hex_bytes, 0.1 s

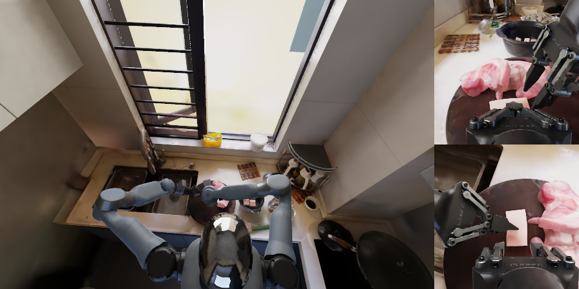R -42 1143 478, -7 94 33, 97 0 23, 44. L -53 1153 506, 81 57 9, 10 0 -99, 0. Camera 1433, 1 76 64, 100 -2 0

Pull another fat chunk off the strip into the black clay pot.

7FE7F7810800800800928800800800800800800FFF
